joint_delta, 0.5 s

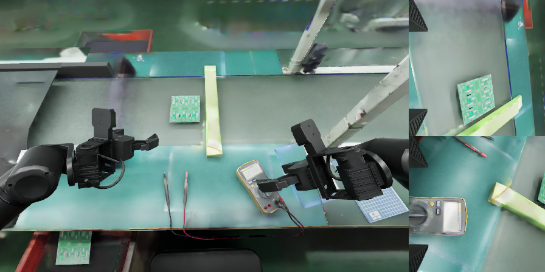R joints -29 -74 20 -128 -141 66 -50, 342 -193 136, 23 39 -89, 47 -85 -25, 108. L joints -34 70 -32 -128 108 42 52, 502 218 137, 69 -14 -71, -19 -98 1, 107. Camera 158 4 717, 50 -1 -87, -2 -100 0

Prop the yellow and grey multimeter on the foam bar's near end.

R250625827554283453092500 L499500498500500500499501
